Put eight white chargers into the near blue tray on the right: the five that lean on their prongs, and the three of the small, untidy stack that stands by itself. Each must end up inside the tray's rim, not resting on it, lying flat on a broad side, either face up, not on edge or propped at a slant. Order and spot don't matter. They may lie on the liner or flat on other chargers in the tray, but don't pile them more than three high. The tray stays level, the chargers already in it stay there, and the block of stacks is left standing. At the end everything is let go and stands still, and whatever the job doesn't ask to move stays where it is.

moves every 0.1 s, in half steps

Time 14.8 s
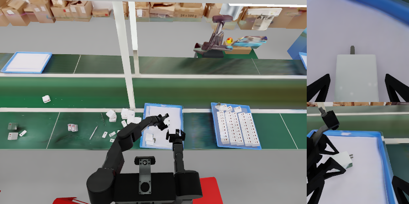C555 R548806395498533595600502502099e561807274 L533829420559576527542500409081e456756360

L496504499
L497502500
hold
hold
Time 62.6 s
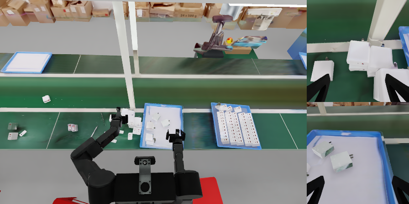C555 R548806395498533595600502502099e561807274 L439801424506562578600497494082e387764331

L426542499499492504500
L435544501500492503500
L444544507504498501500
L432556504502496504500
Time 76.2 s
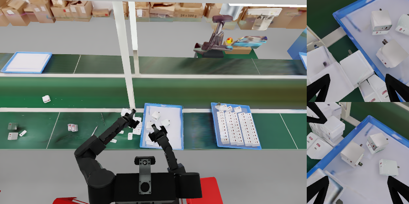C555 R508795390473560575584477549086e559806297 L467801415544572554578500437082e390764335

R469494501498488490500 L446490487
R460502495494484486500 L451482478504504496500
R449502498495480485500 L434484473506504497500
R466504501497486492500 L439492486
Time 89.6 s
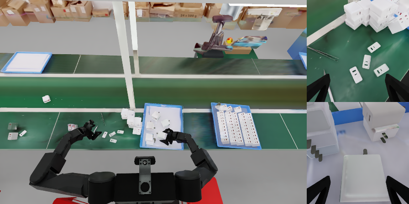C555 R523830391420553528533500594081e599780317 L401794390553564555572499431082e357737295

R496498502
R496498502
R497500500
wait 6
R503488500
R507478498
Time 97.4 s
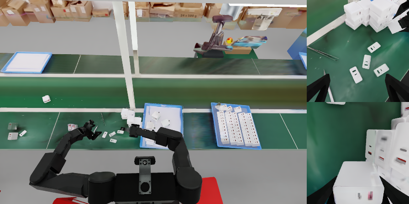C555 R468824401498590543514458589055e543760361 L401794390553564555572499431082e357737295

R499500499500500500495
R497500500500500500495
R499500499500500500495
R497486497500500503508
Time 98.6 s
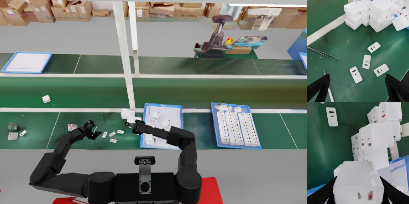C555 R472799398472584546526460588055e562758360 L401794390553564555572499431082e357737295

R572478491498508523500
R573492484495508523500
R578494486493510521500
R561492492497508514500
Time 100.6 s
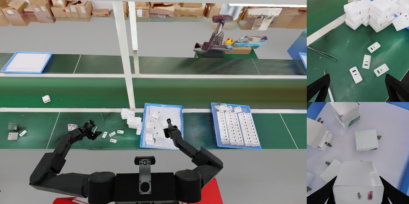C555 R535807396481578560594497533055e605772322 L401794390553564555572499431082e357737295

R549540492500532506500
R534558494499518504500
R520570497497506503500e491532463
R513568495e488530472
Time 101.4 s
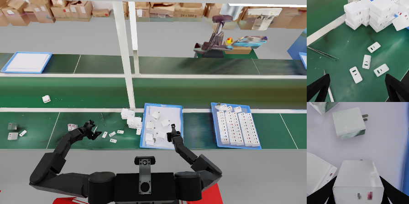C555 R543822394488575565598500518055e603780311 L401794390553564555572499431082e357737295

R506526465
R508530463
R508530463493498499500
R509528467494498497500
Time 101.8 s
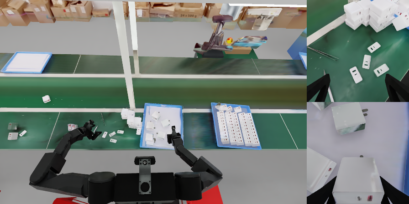C555 R543824392488574566598500518055e604781309 L401794390553564555572499431082e357737295

R508528469493498499500
R509532467491498497500
R509534464491498497500
R509536464491498497500
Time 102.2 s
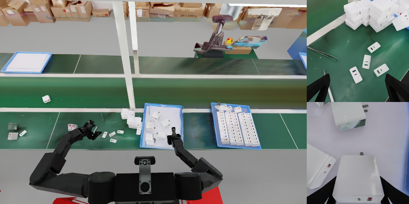C555 R544826391488573567598500518055e604781307 L401794390553564555572499431082e357737295

R509530470491498497500
R508528472491498497528
R508528472489498497528
R510514484494500497516
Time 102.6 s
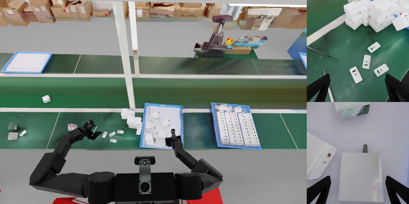C555 R543830387487576564598501519081e604782306 L401794390553564555572499431082e357737295

R511500497
R511500497
R511500497
R507500496
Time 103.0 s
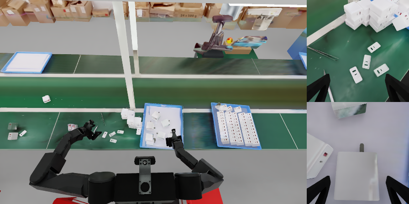C555 R545830387488576564598500518081e605781306 L401794390553564555572499431082e357737295

hold
hold
hold
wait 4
R497486497
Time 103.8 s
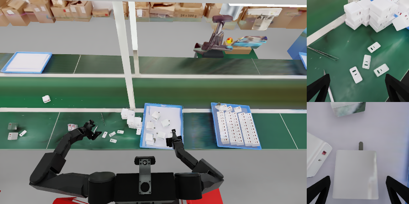C555 R545830387489577563598500518081e605781305 L401794390553564555572499431082e357737295

R497474494
R480436500
R465408505
R434386520503484497500
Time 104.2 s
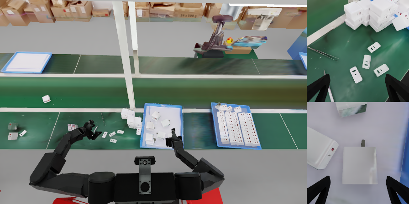C555 R543822384491581558598498519081e605779309 L401794390553564555572499431082e357737295

R419380527500474492500
R404392527501468487500
R393406522498466487500
R391428515497466489500
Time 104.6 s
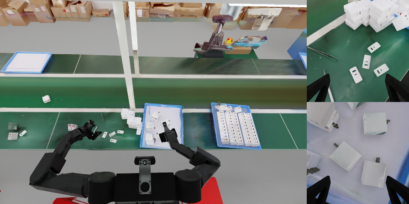C555 R529805386490586551592488538081e600773326 L401794390553564555572499431082e357737295

R406438518501470490500
R430456513501478490500
R425462514501478487500
R420466514498474484500e444452585
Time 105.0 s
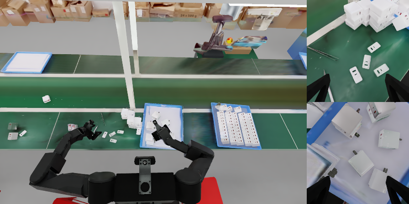C555 R515798386490588546582481554081e592769339 L401794390553564555572499431082e357737295

R431470520501480490500e454446577
R438478521502480483500
R431490517498476479500
R435492513501482487500
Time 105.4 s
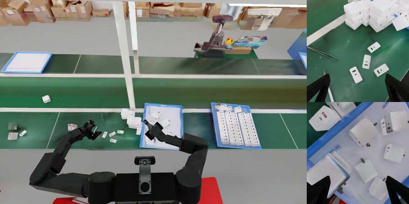C555 R504796388493590543569473567081e582760351 L401794390553564555572499431082e357737295

R438488518501484487500e443444559
R438502515500476477500e432428565
R430500530505470472500
R420510520501470476500
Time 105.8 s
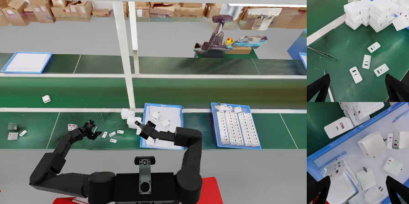C555 R493798389500591541551465579081e570751361 L401794390553564555572499431082e357737295

R432526518499474472500
R440528522499476472500e406440540
R444526524501476473500e407432539
R458516532507476473500
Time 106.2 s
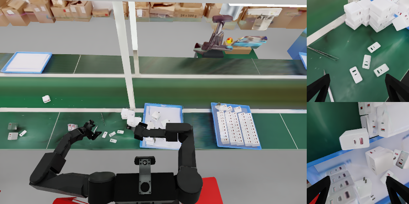C555 R483806390510592539527460588081e555743367 L401794390553564555572499431082e357737295

R465516522502486483500
R474516519504494490500e444464512
R475510517504496496500e449458512
R476500522508494491500
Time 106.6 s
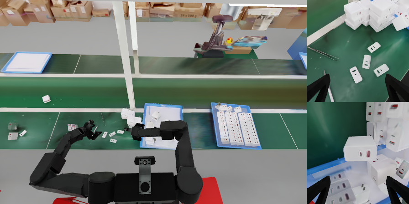C555 R480811392514591539520459589081e546739369 L401794390553564555572499431082e357737295

R476502516504496496500
R476502513503496497500
R479502510503496497500e462470505
R478504509e456466505
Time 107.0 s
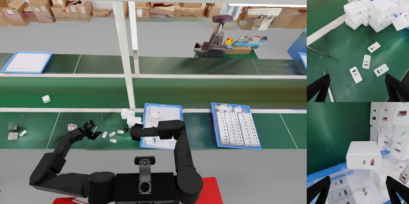C555 R478815392515591537517460590081e542738369 L401794390553564555572499431082e357737295

R478494515508494494500
R478492515
R482490513
R485488510
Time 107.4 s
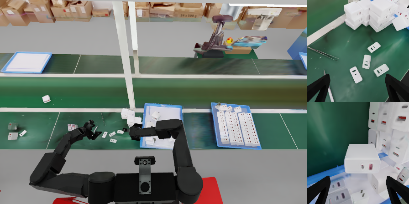C555 R477815393516591539516459590081e539736369 L401794390553564555572499431082e357737295

R485488507
R483488506
R483488506
R486488506
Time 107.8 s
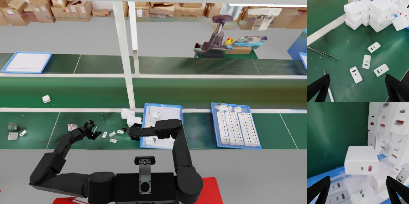C555 R476815394516590540515458589081e538735369 L401794390553564555572499431082e357737295

R494492506
R499496504
Re496490502
hold
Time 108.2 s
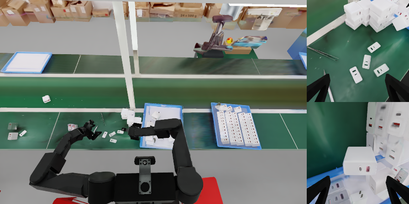C555 R475814394516590540515458589081e537734369 L401794390553564555572499431082e357737295

hold
hold
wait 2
R500518506
R502532513
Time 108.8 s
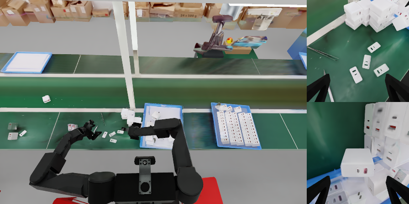C555 R475814396515590541515457589081e536734369 L401794390553564555572499431082e357737295

R506536514
R507538507
R504532501496498499500
R503526503
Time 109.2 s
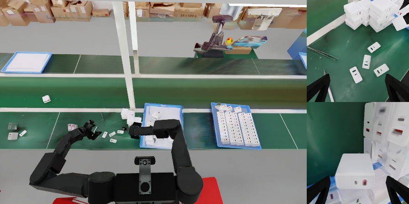C555 R475819399515590541515457589081e535736369 L401794390553564555572499431082e357737295

R504524501
R504526498
R503524497499500499481
R503522500499500499481
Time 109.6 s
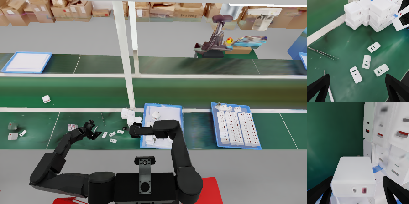C555 R475822400515590541515457589067e534738369 L401794390553564555572499431082e357737295

R503518500499500499490
R506512500
R507510498
R506510497
R507510498
R506510497
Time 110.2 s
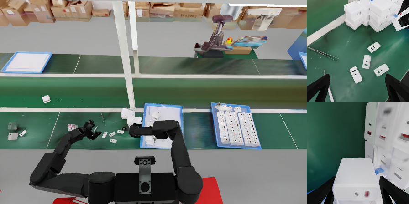C555 R475823400516590541515457589062e534738368 L401794390553564555572499431082e357737295

R504508498
R504506498
hold
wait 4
R500500500500500500495
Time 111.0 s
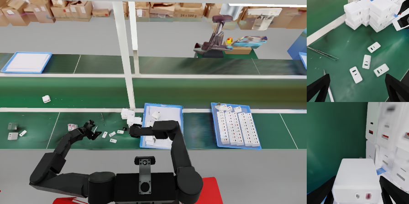C555 R476823400516590540515457589061e534739368 L401794390553564555572499431082e357737295

R499500499500498500495
R500500500500500500495
R501500499500500500495
R499498499500500500495
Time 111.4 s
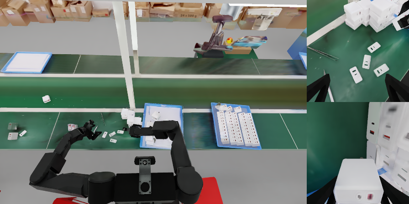C555 R475824400516590540515457589055e534739368 L401794390553564555572499431082e357737295

R499498499500500500495
R500498500500500500495
R500498500500500500495
R499484499500500500508
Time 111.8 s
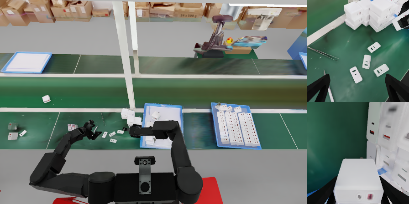C555 R475824400516590540515457589055e534739368 L401794390553564555572499431082e357737295

R498472496
R503436489
R513402493
R533392509503502508500
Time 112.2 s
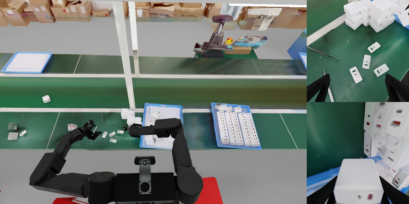C555 R477816397517590540513458590055e537734370 L401794390553564555572499431082e357737295

R548404516505506513500
R558436520505518518500
R554454527506526525500e574470498
R549470530506526528500e568480496
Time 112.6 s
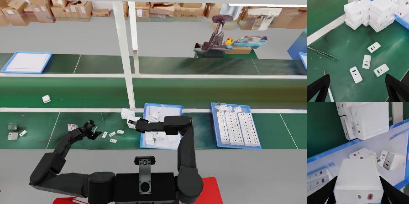C555 R487804401511591541531458585055e551727371 L401794390553564555572499431082e357737295

R550470537510524524500
R556480540509528525500
R553484543508528530500
R553496540503528528500
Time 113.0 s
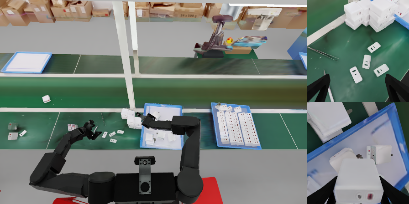C555 R497799411503588547553459574055e564727369 L401794390553564555572499431082e357737295

R555500541505530527500
R553498551508530527500
R558500555505530527500
R550500543502524516500
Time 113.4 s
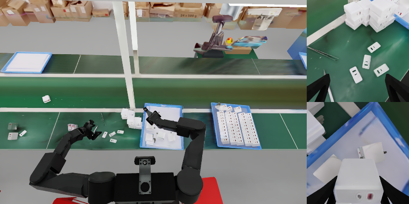C555 R506800419494586551573469561055e574733365 L401794390553564555572499431082e357737295

R555502544503524514500
R551502551505524521500
R553506546503524517500
R566510552503526514500e529530481
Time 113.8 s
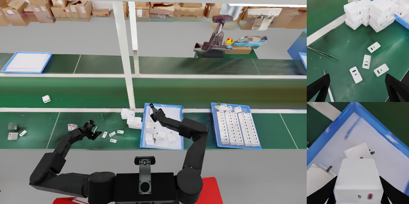C555 R513801427491584554584477550055e578737362 L401794390553564555572499431082e357737295

R561510555505526518500
R561512552503526517500
R568518551502524516500
R569518555503524517500
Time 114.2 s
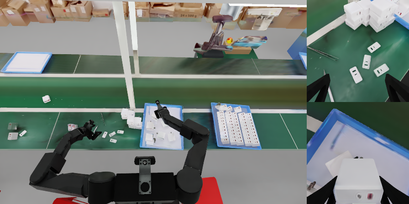C555 R520803436488580558592487538055e581742360 L401794390553564555572499431082e357737295

R576524556503526517500
R579534554502526516500
R577540549500524514500
R573542548502524513500
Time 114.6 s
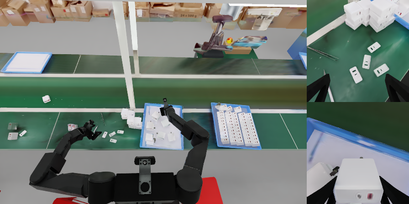C555 R532810446487577562597496525055e581747358 L401794390553564555572499431082e357737295

R549528533500518508500
R527540523499510504500
R505548521
R509558517
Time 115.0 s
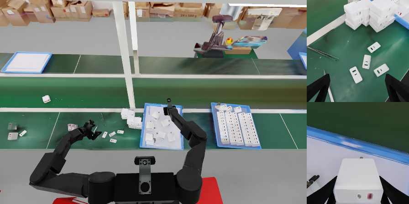C555 R538818450488576563598499521055e579750358 L401794390553564555572499431082e357737295

R517544511497504503500e477524500
R518530498499506501500e496522493
R511526488500506503500
R502532480
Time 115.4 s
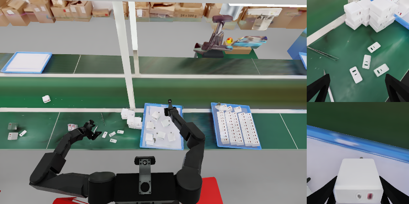C555 R540822451487576564598501519055e577753357 L401794390553564555572499431082e357737295

R504532479
R502538477
R502542474
R504544473493500499500
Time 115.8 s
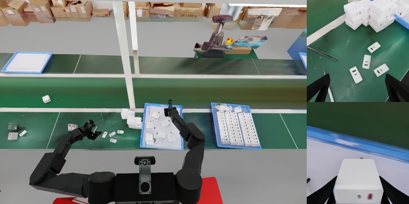C555 R540822451487574566598501518055e578754357 L401794390553564555572499431082e357737295

R504550470493500499500
R506552467493500499500
R508556466491500497500
R506554467490500499528
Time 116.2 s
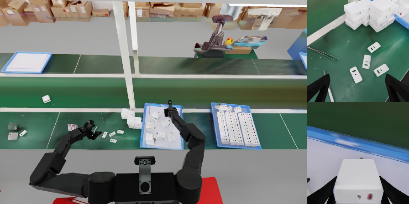C555 R540824450487574566598501519061e578755356 L401794390553564555572499431082e357737295

R508554469490502499528
R510534481494502497516
R509500503
R506494506
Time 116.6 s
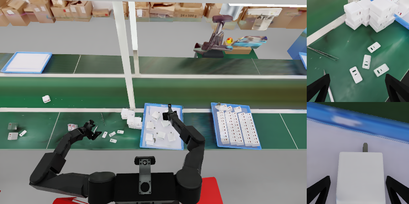C555 R540831445487577563598501519081e578758355 L401794390553564555572499431082e357737295

R506494506
R506494506
R506494506
R503494506
R502496504
R501500501
